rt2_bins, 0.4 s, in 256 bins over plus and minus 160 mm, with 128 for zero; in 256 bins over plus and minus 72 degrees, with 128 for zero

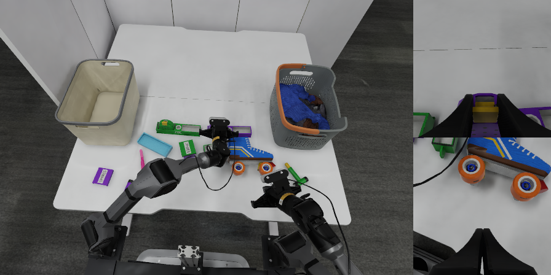R 169 -237 190, 53 22 -82, 38 -93 0, 0. L 490 -70 96, 91 4 -42, 3 -100 -4, 21. Camera -98 -29 973, 51 1 -86, 5 -100 2

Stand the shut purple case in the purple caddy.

0 128 128 128 128 128 128 255 128 127 126 129 128 127 228
